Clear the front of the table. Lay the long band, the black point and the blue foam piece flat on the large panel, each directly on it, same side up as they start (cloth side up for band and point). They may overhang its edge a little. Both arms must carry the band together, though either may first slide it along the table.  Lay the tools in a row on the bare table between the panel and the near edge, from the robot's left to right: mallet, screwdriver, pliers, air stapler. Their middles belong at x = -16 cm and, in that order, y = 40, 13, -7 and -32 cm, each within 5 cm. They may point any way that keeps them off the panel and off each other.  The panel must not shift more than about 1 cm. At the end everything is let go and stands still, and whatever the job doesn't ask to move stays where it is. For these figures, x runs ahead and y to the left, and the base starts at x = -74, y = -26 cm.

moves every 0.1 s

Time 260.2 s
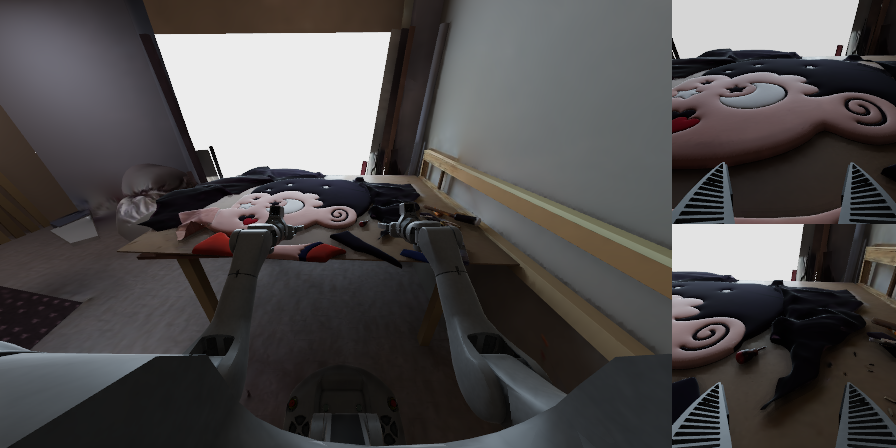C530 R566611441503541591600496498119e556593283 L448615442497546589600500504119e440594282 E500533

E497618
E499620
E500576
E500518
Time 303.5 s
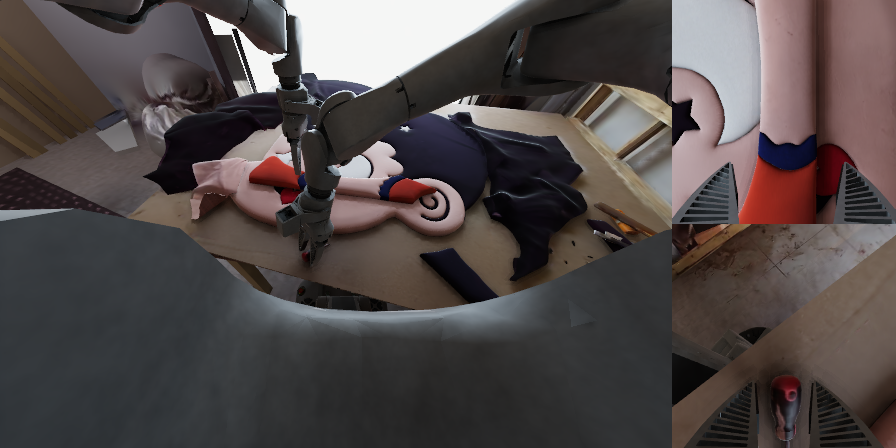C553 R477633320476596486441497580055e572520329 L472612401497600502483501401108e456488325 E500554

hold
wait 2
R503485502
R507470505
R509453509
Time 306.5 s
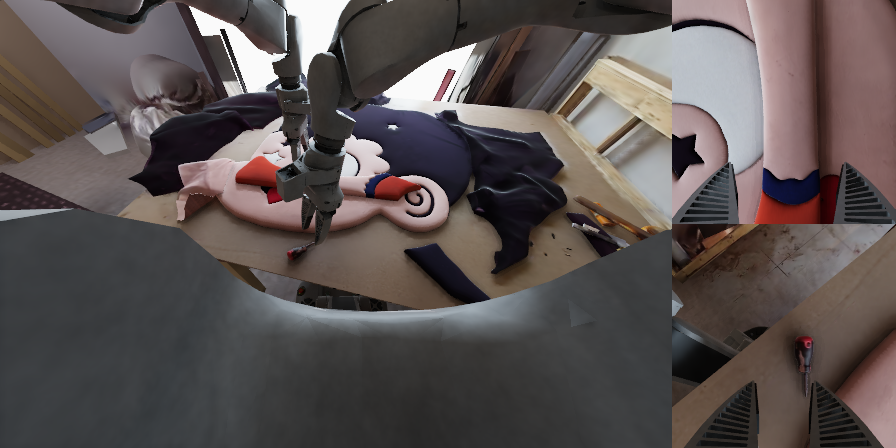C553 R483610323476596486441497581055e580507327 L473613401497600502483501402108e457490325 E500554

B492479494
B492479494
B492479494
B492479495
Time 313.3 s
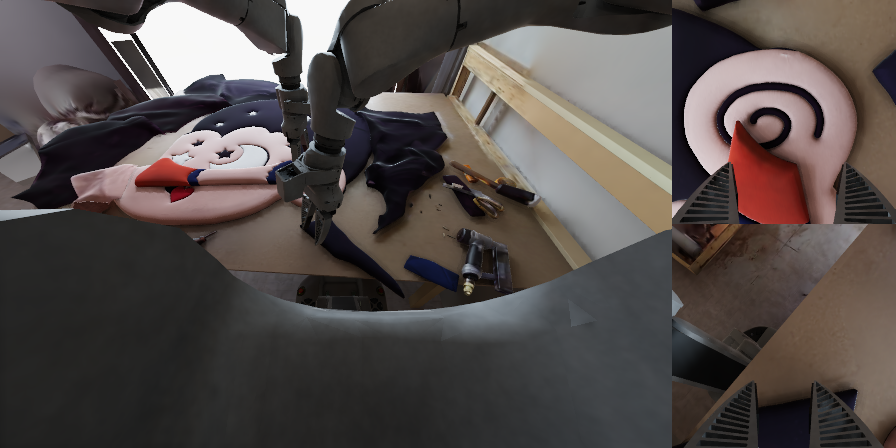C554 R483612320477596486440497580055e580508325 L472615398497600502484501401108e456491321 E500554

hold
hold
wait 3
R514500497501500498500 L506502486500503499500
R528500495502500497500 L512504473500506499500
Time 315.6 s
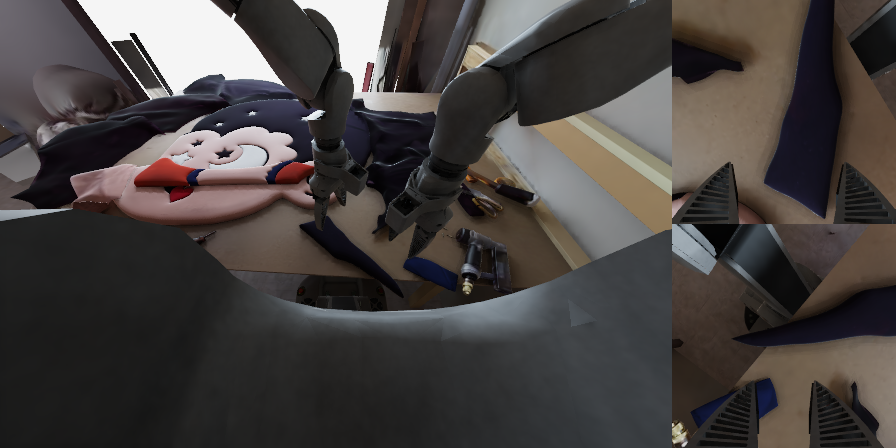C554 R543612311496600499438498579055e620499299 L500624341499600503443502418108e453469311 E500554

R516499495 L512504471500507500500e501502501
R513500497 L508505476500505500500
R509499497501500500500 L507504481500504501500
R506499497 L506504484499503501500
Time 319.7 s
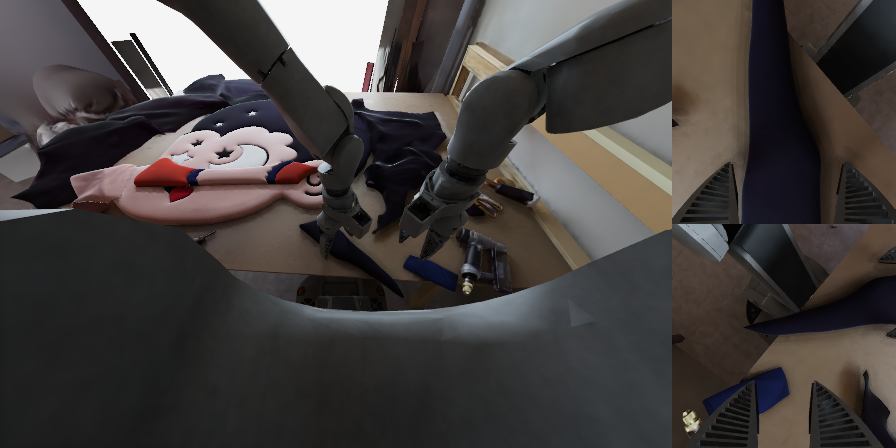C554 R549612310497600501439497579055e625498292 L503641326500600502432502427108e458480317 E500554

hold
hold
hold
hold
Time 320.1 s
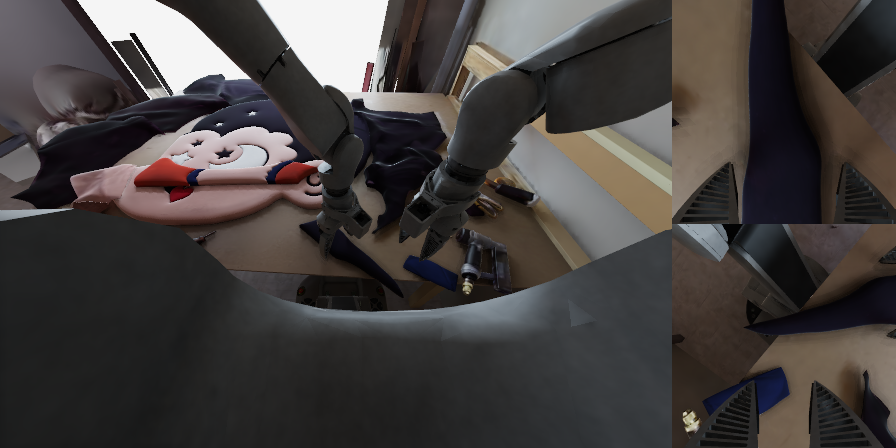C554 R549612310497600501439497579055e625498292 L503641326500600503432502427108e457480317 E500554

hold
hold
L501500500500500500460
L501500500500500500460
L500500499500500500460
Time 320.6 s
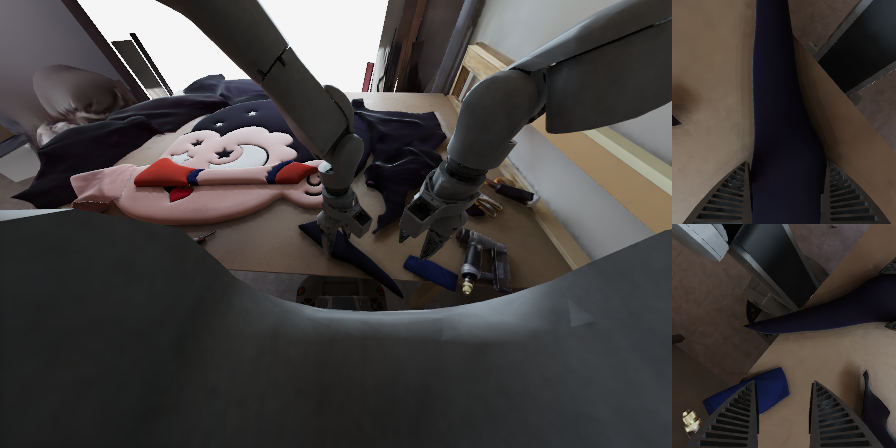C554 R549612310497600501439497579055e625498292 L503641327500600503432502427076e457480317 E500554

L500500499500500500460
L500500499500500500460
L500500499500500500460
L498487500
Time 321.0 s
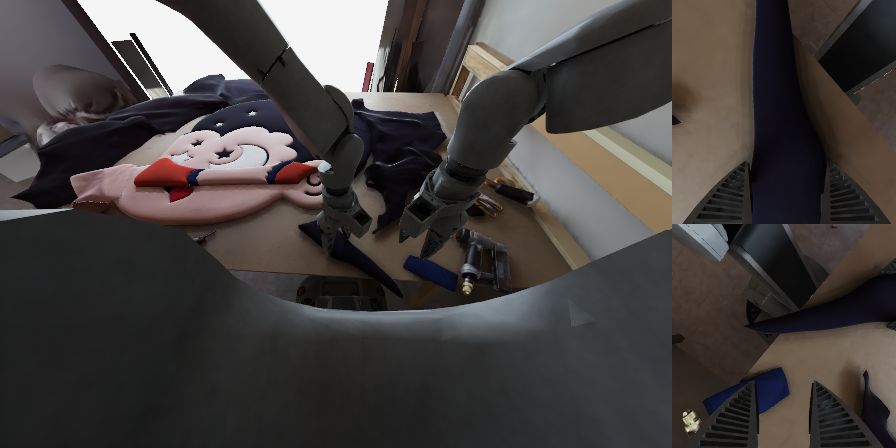C554 R549612310497600501439497579055e625498292 L503641327499600503432502427076e457480317 E500554

L496474501499499500490
L486472506500496500490
L476477510500494500490
L468485511500492500490
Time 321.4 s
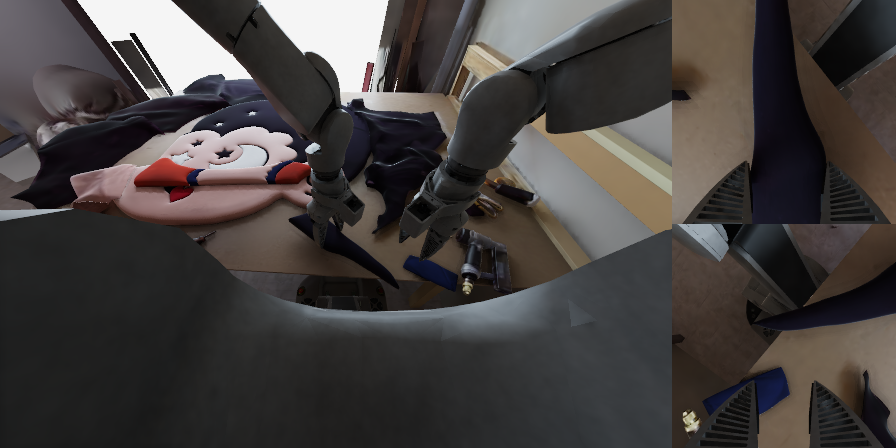C554 R549612310497600501439497579055e625498292 L496632329499600502436501423076e450473313 E500554

L468489513500492499490
L468493513500492499490e467497495
L468495514500492499490e468500495
L476498509500494500490
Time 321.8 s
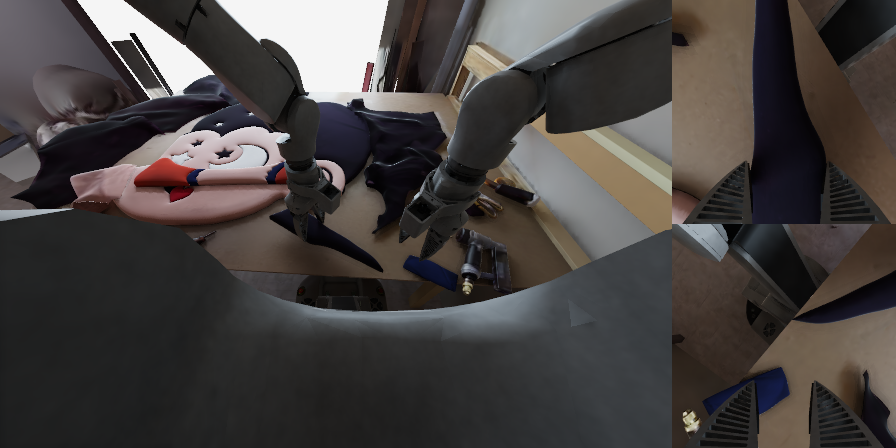C554 R549612310497600501439497579055e625498292 L483630334499600502445501416076e438471311 E500554

L477498509500494500490
L471498511500493500490
L467497515501492499490
L478496512501495499490
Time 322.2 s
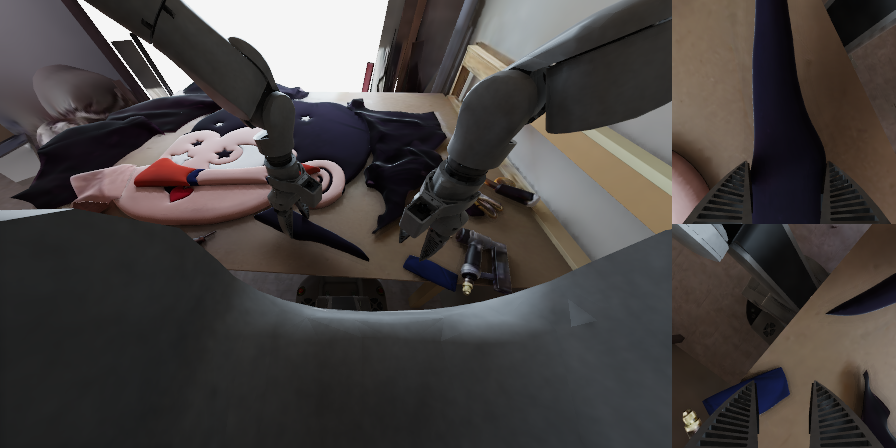C554 R549612310497600501439497579055e625498292 L471630337498600502453501412076e431471309 E500554

L478496511500495499490
L471498513500493500490
L467497516501492500490
L478497512501495499490e478504493
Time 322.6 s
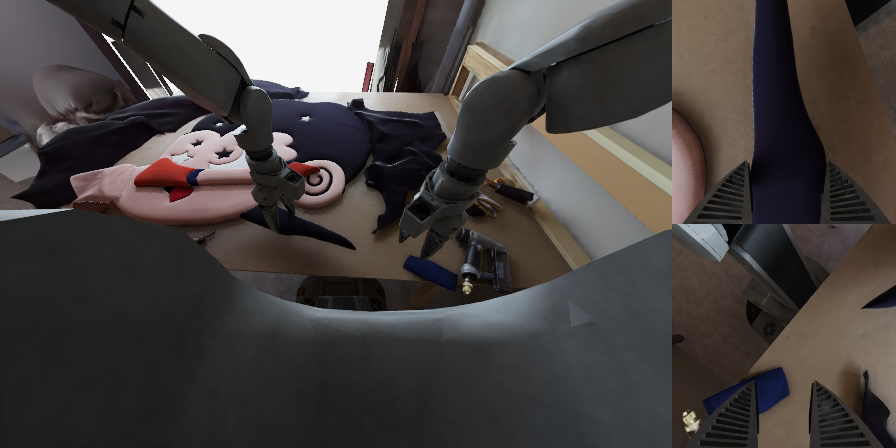C554 R549612310497600501439497579055e625498292 L460629342498600502461501408076e425471306 E500554

L478497511501494499490e476506492
L471498512500492499490
L465499514500491500490
L478497512501494500490
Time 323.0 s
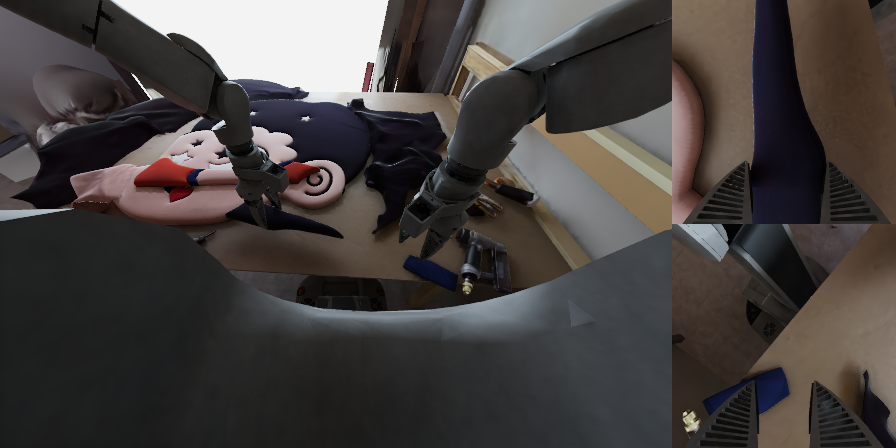C554 R549612310497600501439497579055e625498292 L449629346498600502470501405076e416474303 E500554

L477497511500495500490e480508492
L470498512500494500490e475511489
L466500513500491499490
L476500508500494499490
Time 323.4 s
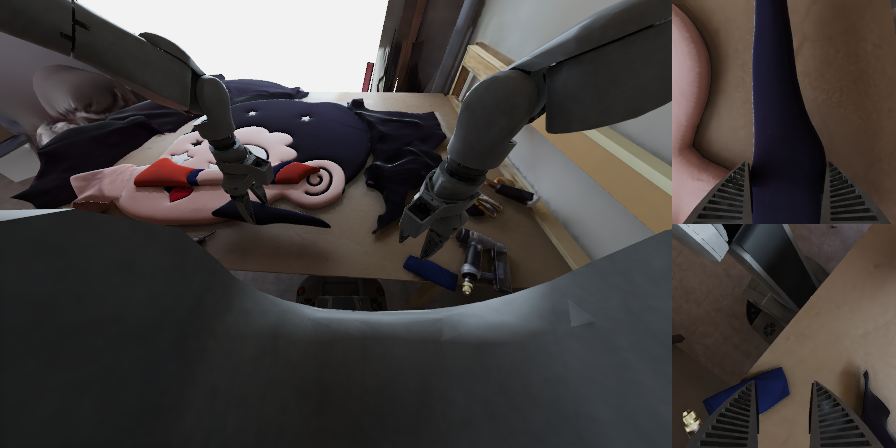C554 R549612310497600501439497579055e625498292 L437629350498600501479501402076e409477299 E500554

L477498510501494499490
L471498512500493500490e482511490
L465498514500492500490e480515490
L475501508500494499490
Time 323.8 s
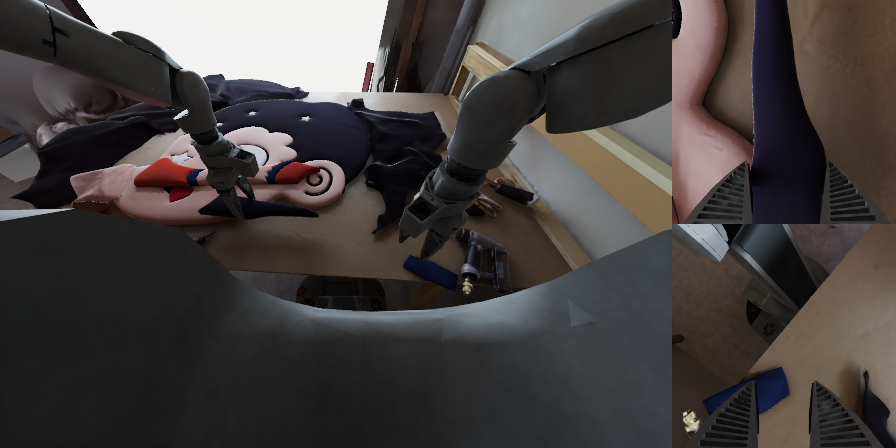C554 R549612310497600501439497579055e625498292 L426628355498600502488501401076e404481296 E500554

L476501508500494499490
L470500510500493500490
L465500511500492500490e487514494
L476501507500495500490e488513494
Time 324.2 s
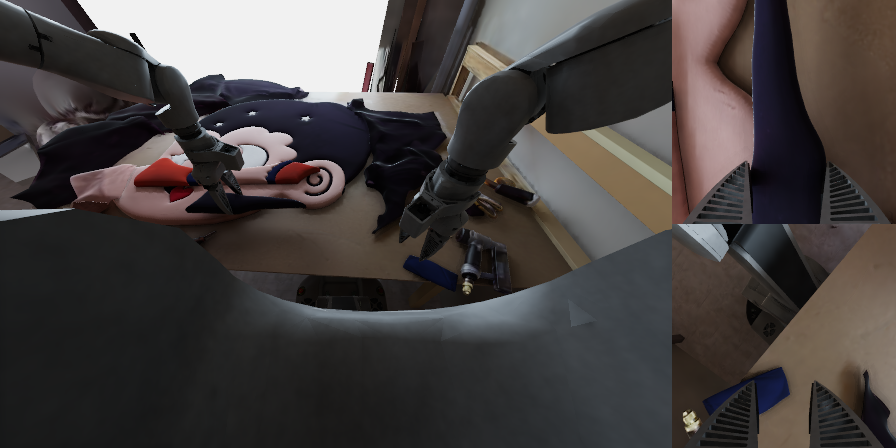C554 R549612310497600501439497579055e625498292 L415627359498600502496502400076e400484295 E500554

L476503506499494499490
L470501509499493500490
L466500512500492500490
L468500511500492499490e496511501
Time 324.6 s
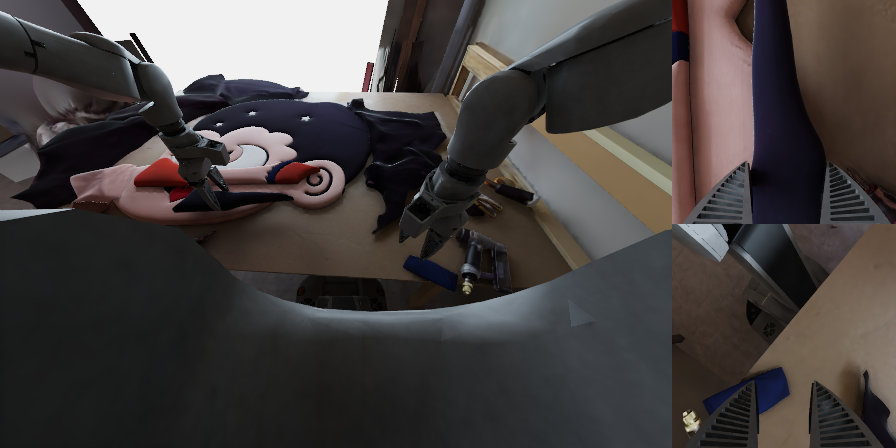C554 R549612310497600501439497579055e625498292 L402627364497600502506502400076e399487295 E500554

L467501511500492499490e497512503
L467504508499492500490
L473504507499494500490
L481503507500496499490
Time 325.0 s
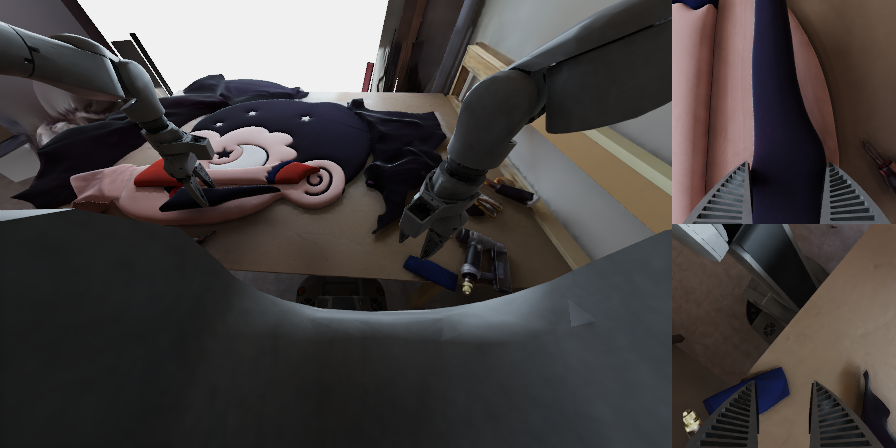C554 R549612310497600501439497579055e625498292 L390628368497600501516502401076e399492297 E500554

L487507504500497499490
L491510502500497499490
L495510502
L496508503
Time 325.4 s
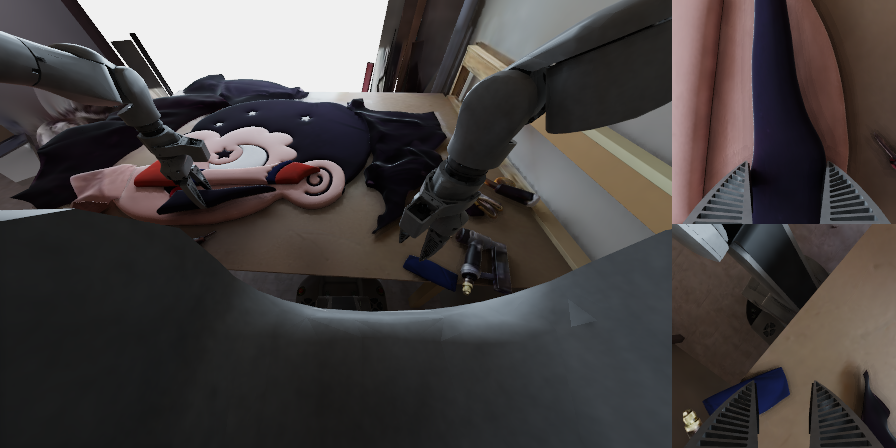C554 R549612310497600501439497579055e625498292 L386631369497600501519502402076e400495299 E500554

L497506502500499500490
L498505502
L499503502
L501504501
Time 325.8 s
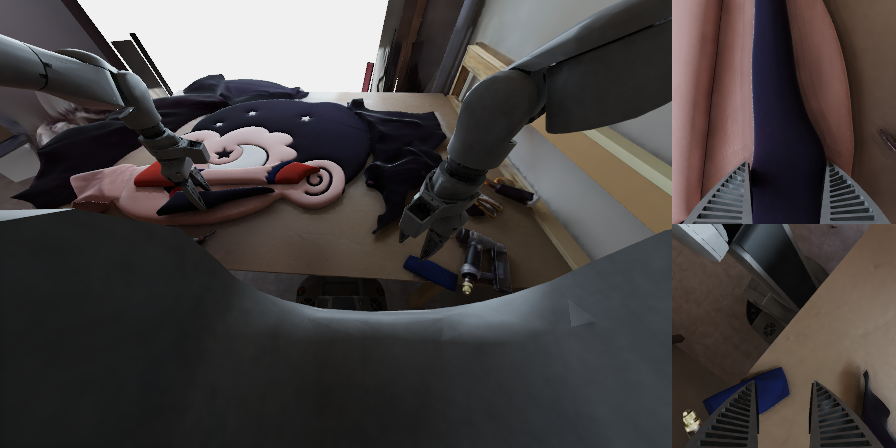C554 R549612310497600501439497579055e625498292 L384633369497600501520502402076e400496300 E500554

L503506501
L503504501
L502502501500500499522
L502501502500500499522e505499505
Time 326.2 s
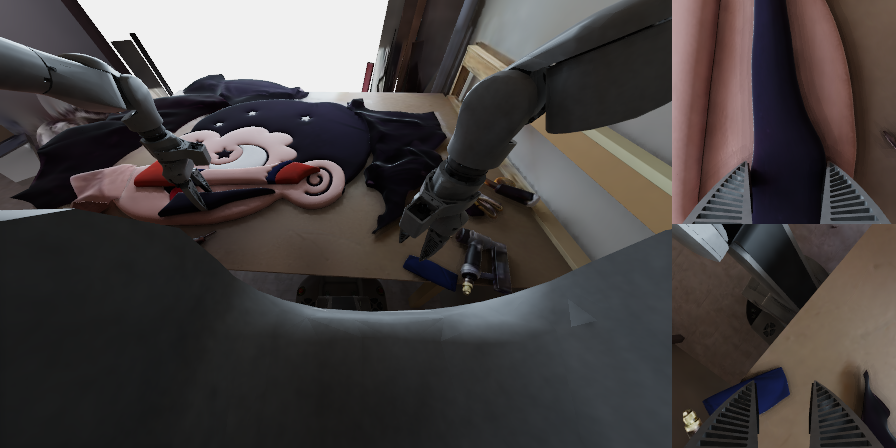C554 R549612310497600501439497579055e625498292 L384634369497600501521501402084e401497301 E500554

L502501501500500499520e505499504
L502498503500500500505
L502498503
hold
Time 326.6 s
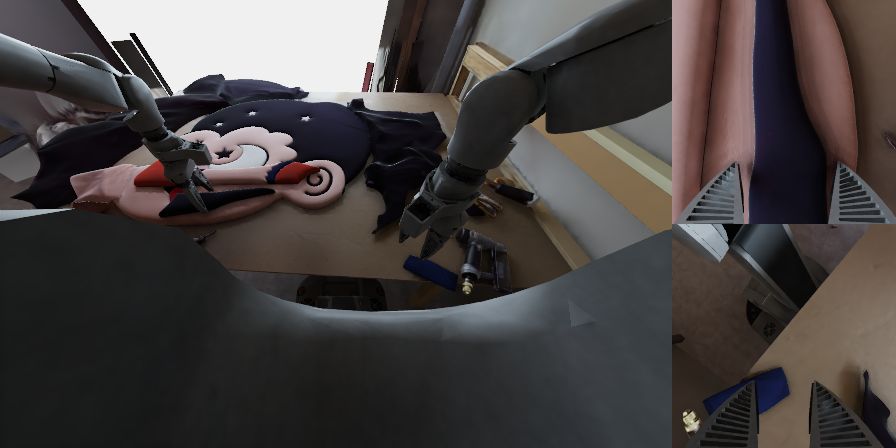C554 R549612310497600501439497579055e625498292 L385634370497600501520501402096e402497302 E500554

hold
hold
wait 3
L500488499
L500476499
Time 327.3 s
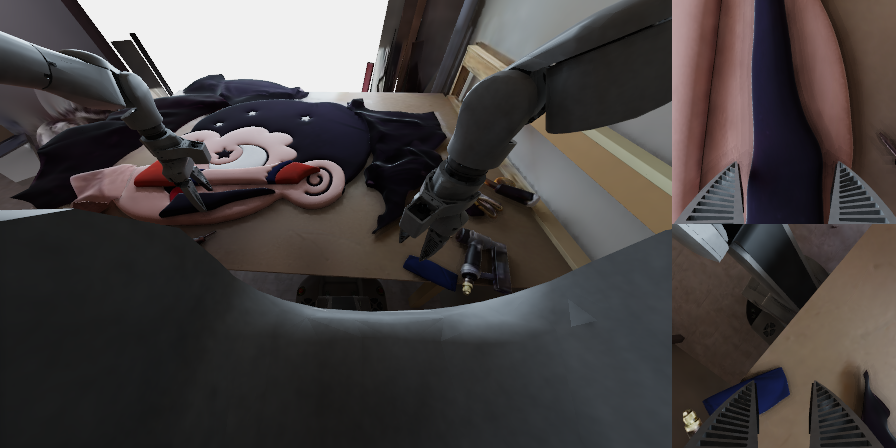C554 R549612310497600501439497579055e625498292 L385632369498600500521500402096e402495301 E500554

L500463502
L498457503
L499462504
L499471504
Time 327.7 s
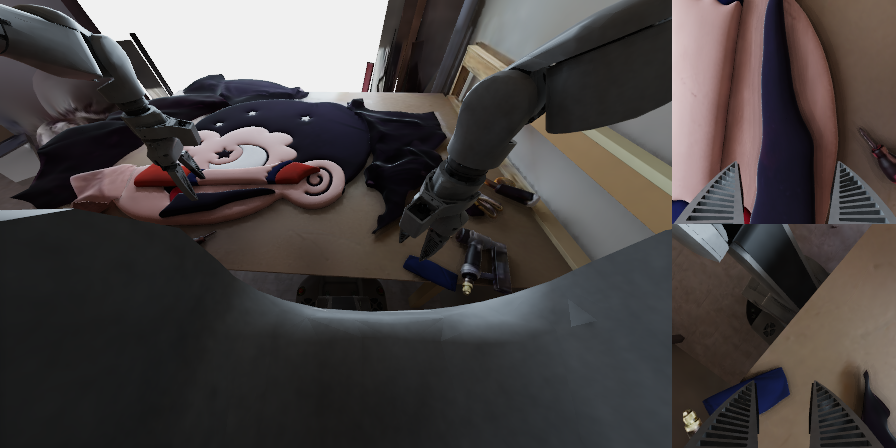C554 R549612310497600501439497579055e625498292 L385617369498600500521501402096e400488297 E500554

L498485502
L498495501
L498500499
L498500500
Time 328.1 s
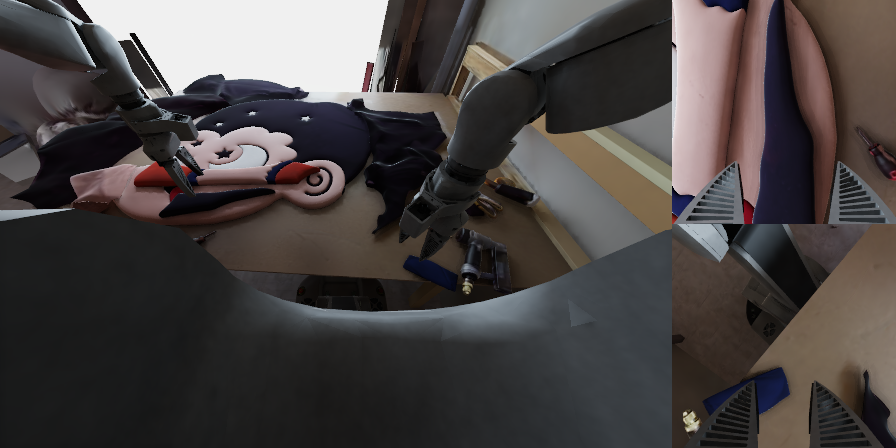C554 R549612310497600501439497579055e625498292 L385615370498600501521501402096e400487296 E500554

L497499500
L498500500
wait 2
B498494499
B498489499
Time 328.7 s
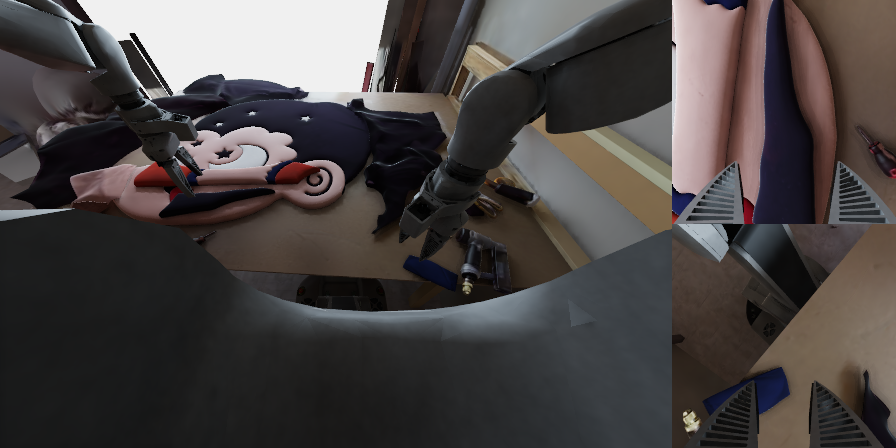C554 R549612310497600501439497579055e625498292 L385615370498600500521501402096e401487296 E500554

B497485499
B497482499
B497480498
B497480498
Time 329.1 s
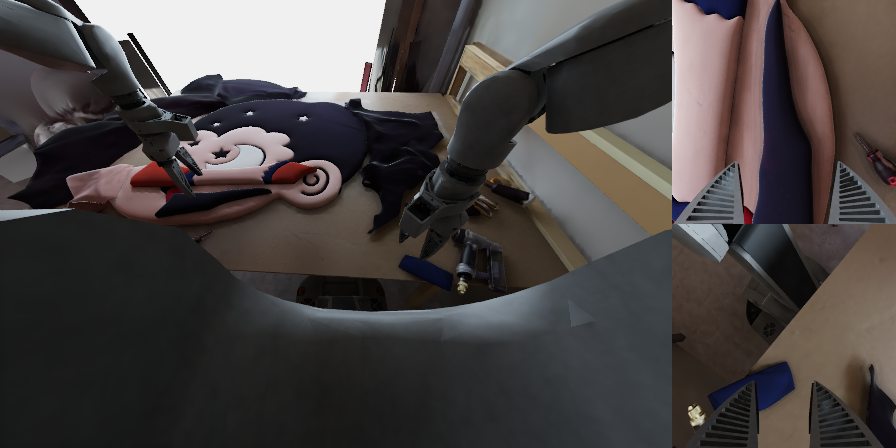C554 R545610312497600501439497579055e621495294 L382613372498600501520501402096e397484298 E500554

B496480498
B496480499
B496480499
B497479499
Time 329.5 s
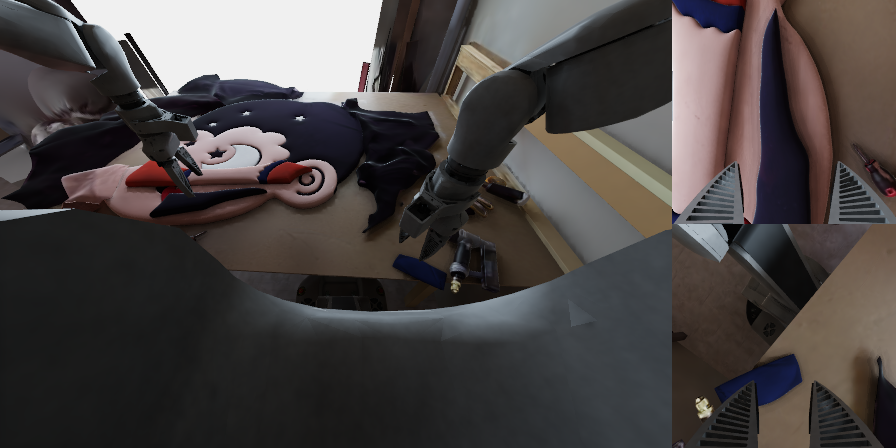C554 R548613309497600501439497579055e624498291 L384615369498600501520501402096e399487296 E500554

B497479498
B497479498
B497479498
B497484499
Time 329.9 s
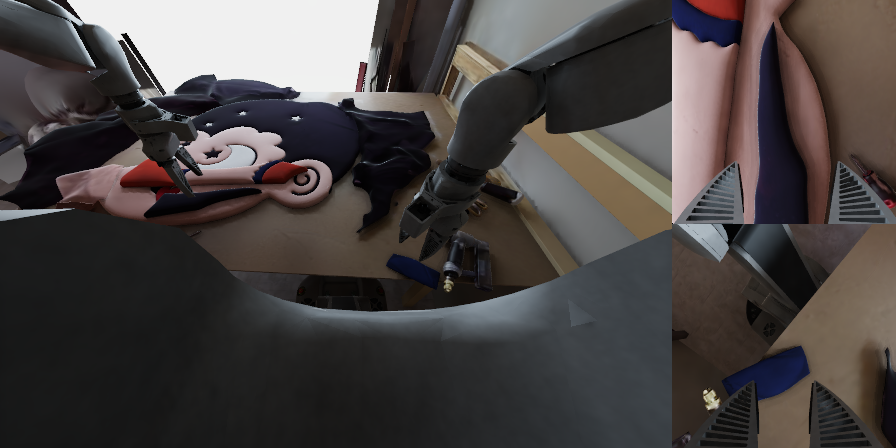C553 R546613314497600501441497580055e621498294 L384616377498600501518501402096e397487304 E500554

B497489500
B498493500
hold
hold
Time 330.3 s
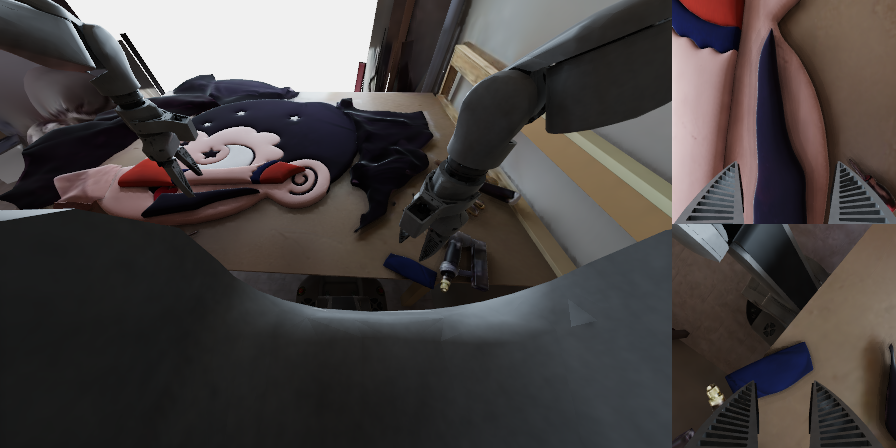C554 R547610311497600501440497580055e623496291 L384613374498600501519501402096e398484300 E500554

hold
hold
R514502504498497501515
R527505508497494503515
R530502515498493505508
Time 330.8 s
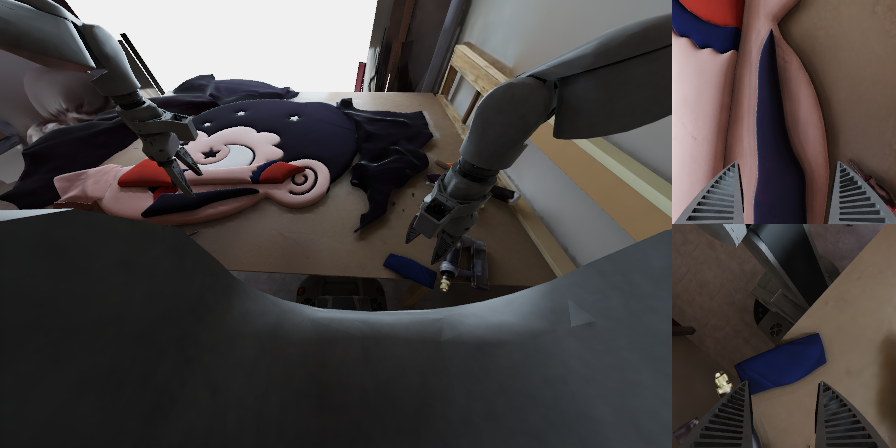C554 R555613311495600496435500576069e628498281 L384613374498600501519501402096e398484300 E500554

R529500517498492506500
R529500518498492506500
R530501518498493505500e505499480
R531502516497493504500e503508486
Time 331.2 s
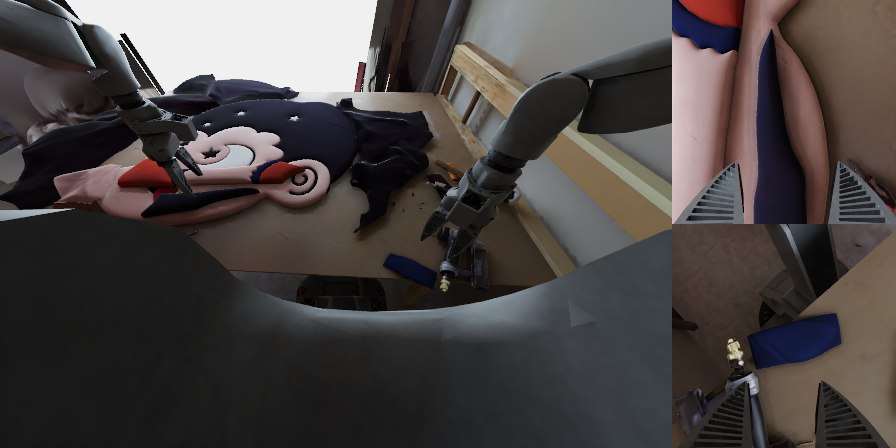C554 R568614316489599490427499569069e633502268 L384613374498600501519501402096e398484300 E500554

R533502516497492504500
R531505512497492504500
R529505508497493503500
R524505506497495502500e498489511
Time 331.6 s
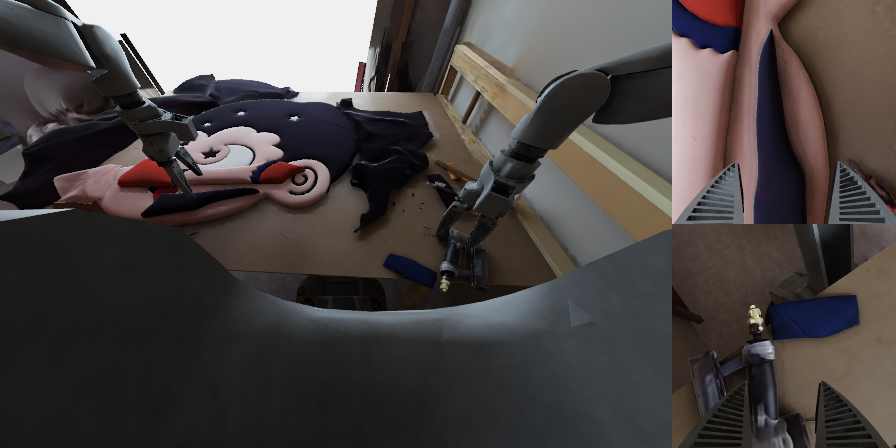C554 R580616321485598485421497561069e633505267 L384613374498600501519501402096e398484300 E500554

R519504505497496502500e497488513
R516504502497496501500
R511503502498497501500
R509503501498498501500
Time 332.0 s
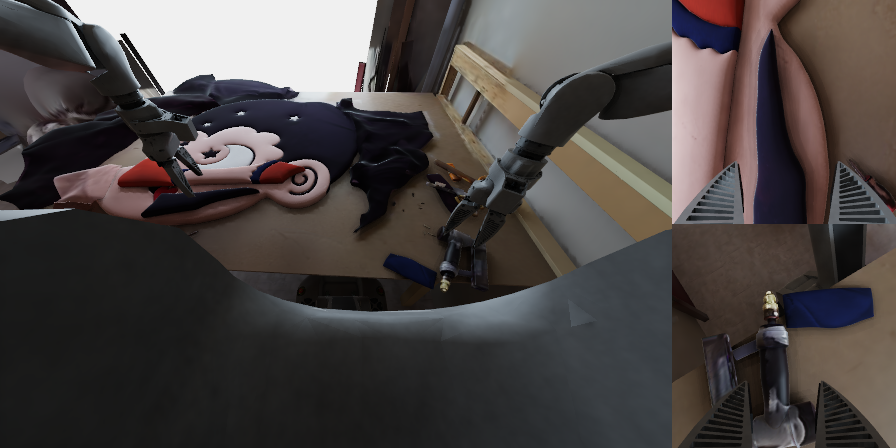C554 R586617322484597481418498557069e632502271 L384613374498600501519501402096e398484300 E500554

R507502502499498501500
R506502502
R505501502499498500500
R506501503
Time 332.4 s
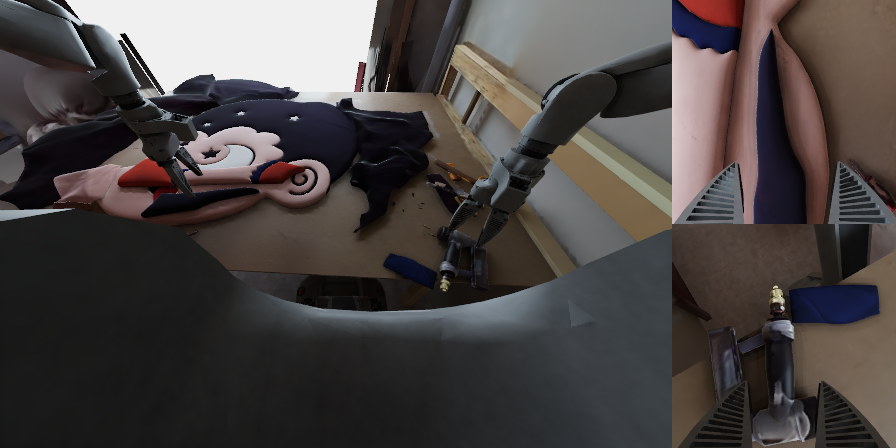C554 R589617323484597479417498555069e632502273 L384613374498600501519501402096e398484300 E500554

R506502501499498501500e499505504
R503501501e500506502
R502502499
hold
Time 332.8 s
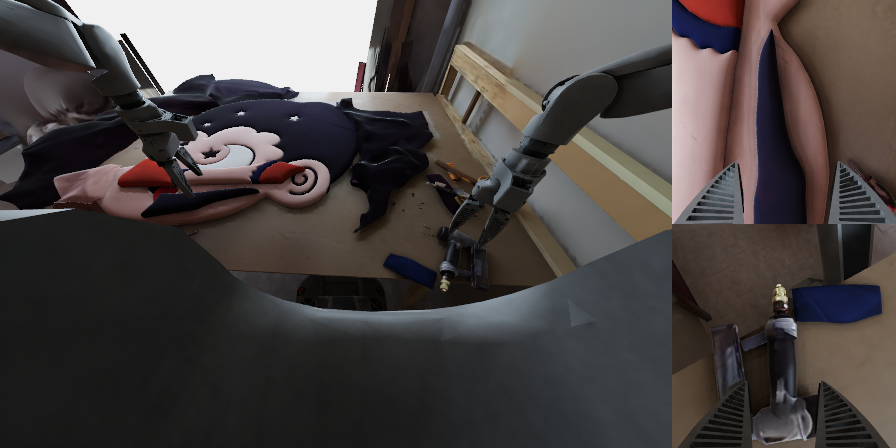C554 R590618323483596478416497554069e632503273 L384613374498600501519501402096e398484300 E500554

hold
hold
hold
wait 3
R501513500500497500500
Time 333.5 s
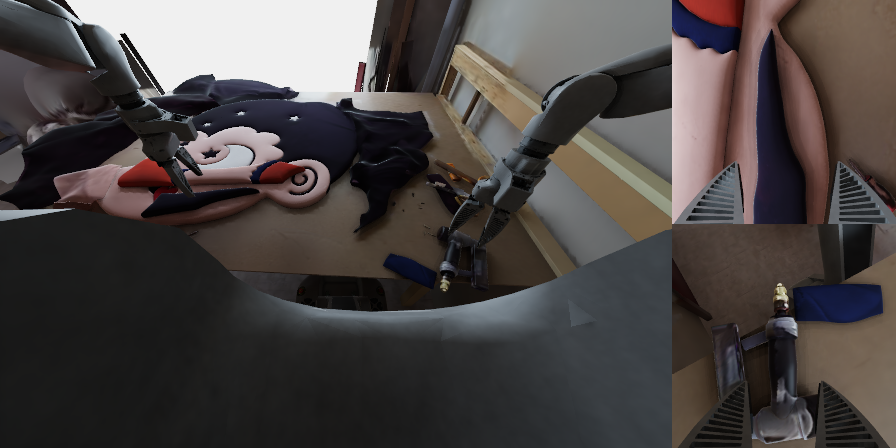C554 R590618323484596479415497553069e631504274 L384613374498600501519501402096e398484300 E500554

R501523500500495500500
R500521496499496500500
R498517495
R497516496e500513502
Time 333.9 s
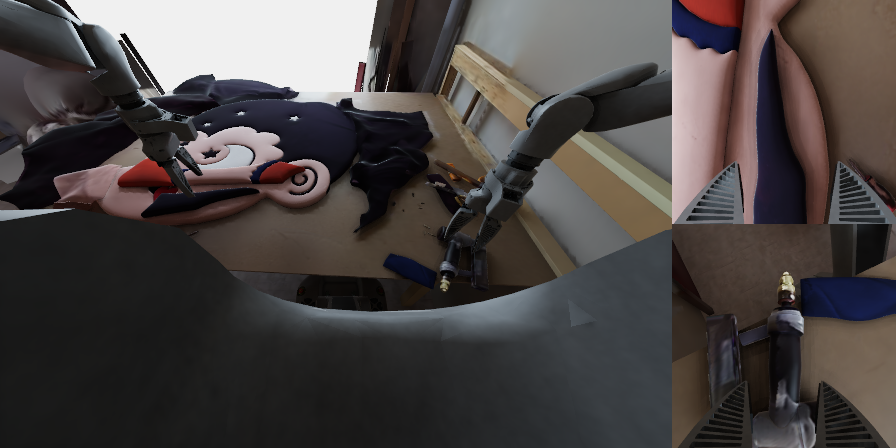C554 R590626323485596478413498549069e631506277 L384613374498600501519501402096e398484300 E500554

R498515497e501514500
R498514493
R498510496499500500500
R497508499
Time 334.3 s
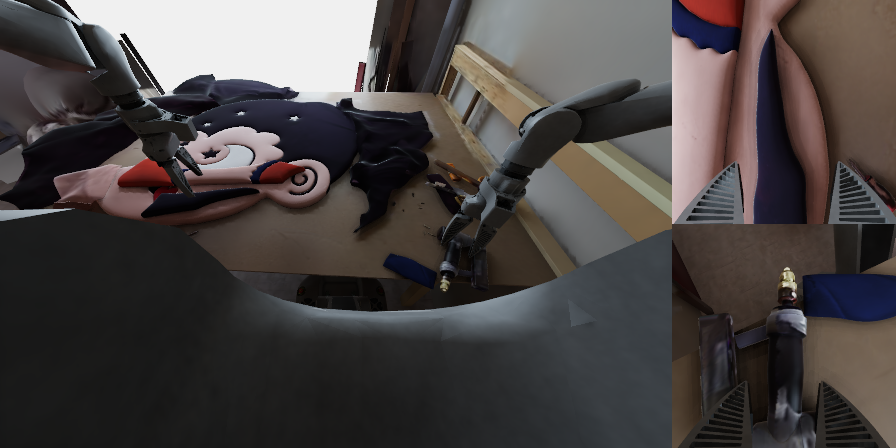C554 R590630321485596477413498549069e631509277 L384613374498600501519501402096e398484300 E500554

R499505500
R499505500
R498506500e501507499
R498506500e501507498
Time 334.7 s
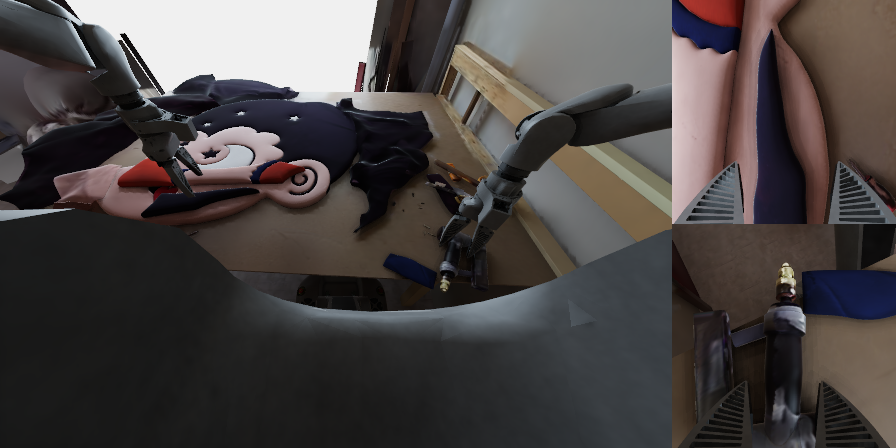C554 R589632322485596477413498549069e631510278 L384613374498600501519501402096e398484300 E500554

R499505497
R500504498
R500502500
hold
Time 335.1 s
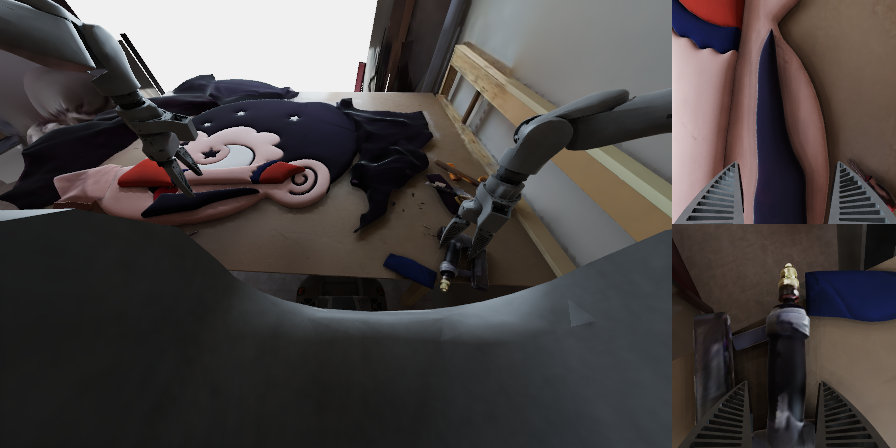C554 R590633321485596477413498549069e631511277 L384613374498600501519501402096e398484300 E500554

R498500501
R498500501
hold
hold
hold
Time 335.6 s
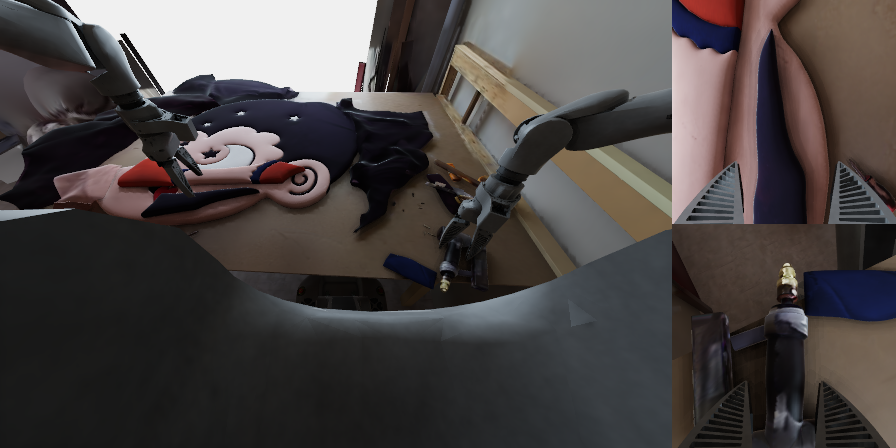C554 R589634321485596477413498549069e631511277 L384613374498600501519501402096e398484300 E500554

R500500501500500500460
R500500501500500500460
R500500500500500500460
R500500500500500500460
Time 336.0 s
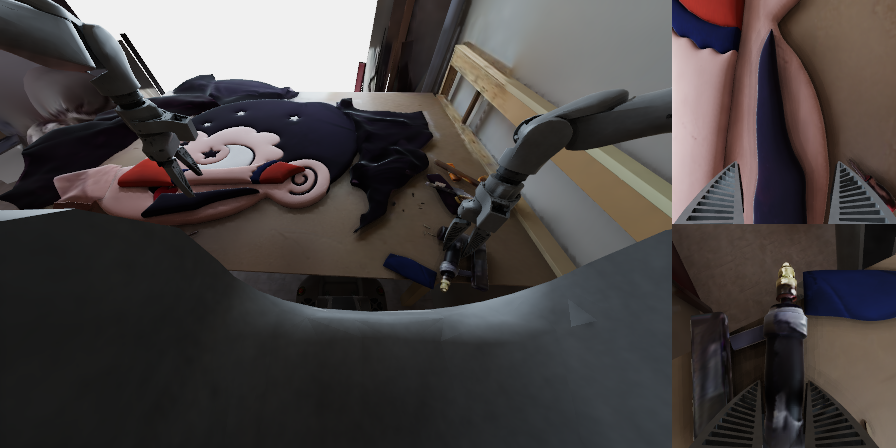C554 R589634321485596477413498549043e631511277 L384613374498600501519501402096e398484300 E500554

R500500500500500500460
R500500500500500500460
R498488500
R496476500
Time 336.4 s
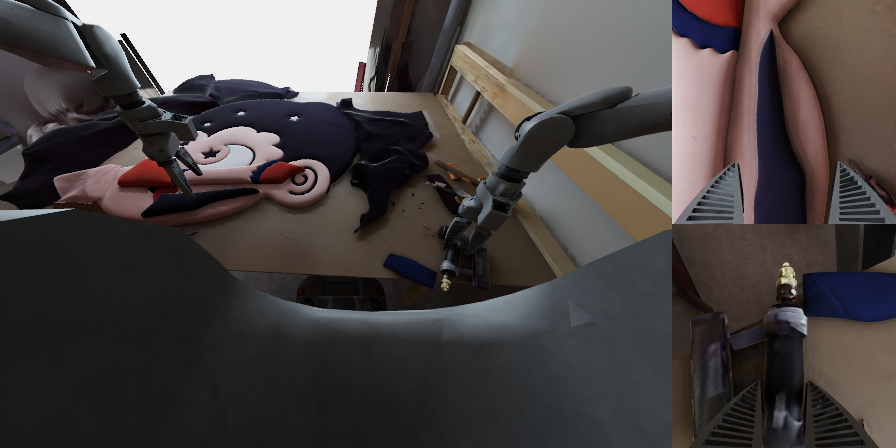C554 R589631321485596477413498549043e631510277 L384613374498600501519501402096e398484300 E500554

R485474503
R476478505500499501490
R470485505
R468490506500498499490
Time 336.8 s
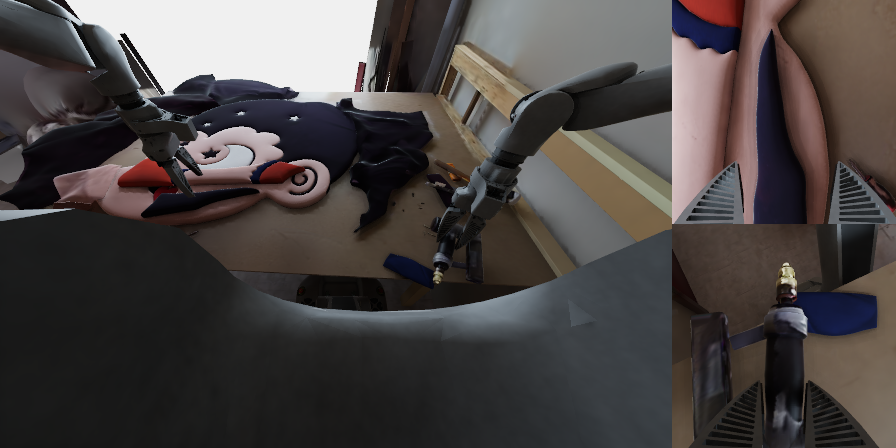C554 R579623323485596477413497548043e630507280 L384613374498600501519501402096e398484300 E500554

R466496505
R465499504
R464500503500498500490
R464501502
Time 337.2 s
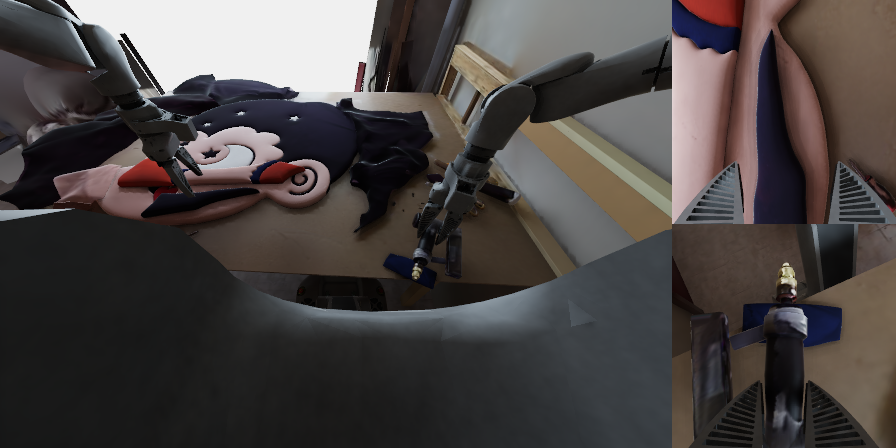C554 R565622326485596478412498547043e625503290 L384613374498600501519501402096e398484300 E500554

R464501502
R464501503499498500490e480492528
R464501503e478493529
R465501504
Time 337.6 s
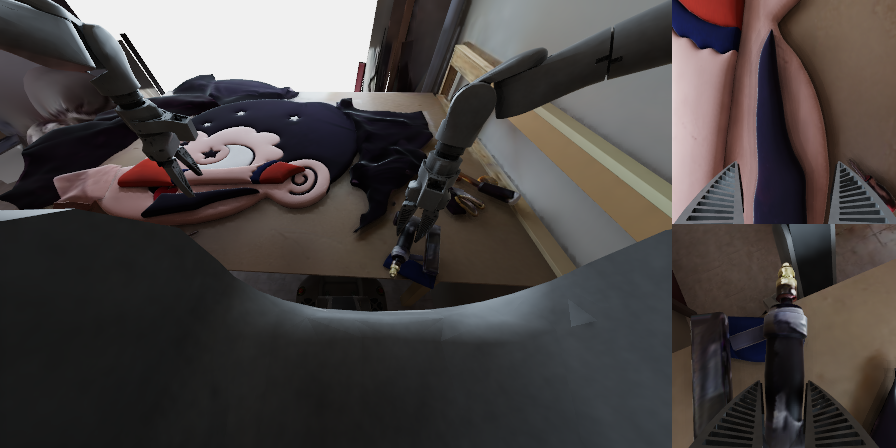C554 R550622328485596477411497546043e618501300 L384613374498600501519501402096e398484300 E500554

R479501502
R478501501499499500490
R469500504
R464501504499498500490
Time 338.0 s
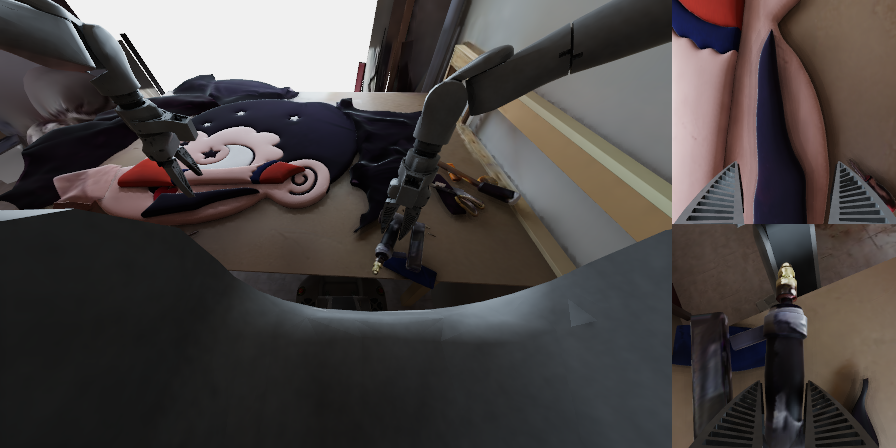C554 R539622330485596477411497545043e611500307 L384613374498600501519501402096e398484300 E500554

R479502501
R478502501
R470500504
R464500505500499500490
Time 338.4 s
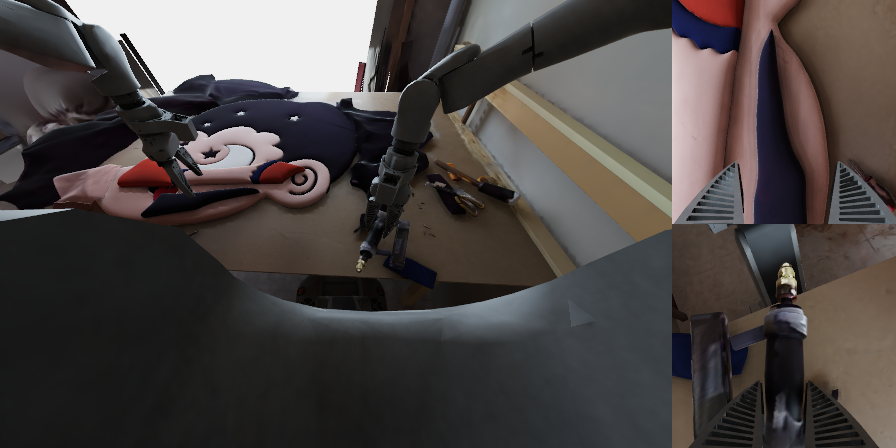C554 R527622332486596477410497544043e603501314 L384613374498600501519501402096e398484300 E500554

R478501502
R478501501
R470500503499499499490
R464500504
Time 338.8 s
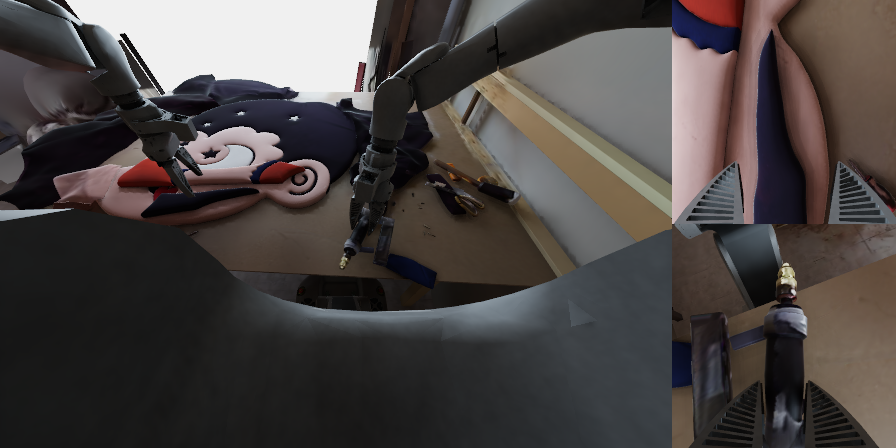C554 R516622334486596476410497543043e595502319 L384613374498600501519501402096e398484300 E500554

R479502501
R478502501500499500490
R470500503
R463500504499498500490
